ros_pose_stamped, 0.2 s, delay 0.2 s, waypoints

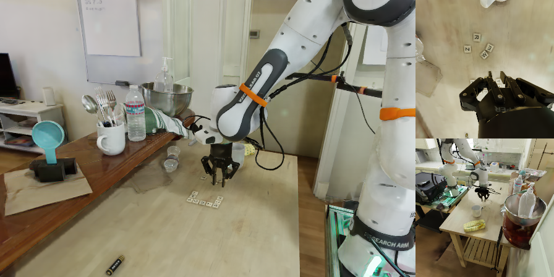R 463 -96 42, 1 -1 -100, -100 -6 -1, 31. Camera 209 639 517, 36 -86 -37, -92 -40 4
pose: {position: {x: 0.4630, y: -0.0964, z: 0.0421}, orientation: {x: 0.726, y: -0.687, z: 0.010, w: 0.001}}
gripper: {position: 0.0307}

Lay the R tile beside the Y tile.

pose: {position: {x: 0.5301, y: -0.1893, z: 0.0320}, orientation: {x: 0.697, y: -0.717, z: 0.003, w: 0.006}}
gripper: {position: 0.0306}
